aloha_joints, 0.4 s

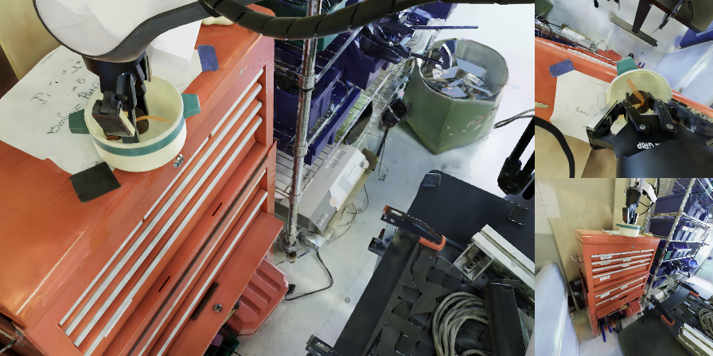R joints 4 24 5 -93 -2 116 -18, 664 98 36, 0 0 -100, -47 88 0, 39. Camera 267 393 544, 33 -50 -80, -84 -55 0
[0.066, 0.427, 0.095, -1.618, -0.038, 2.033, -0.322, 0.47]

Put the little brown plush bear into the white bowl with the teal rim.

[0.066, 0.425, 0.095, -1.622, -0.038, 2.033, -0.322, 0.63]
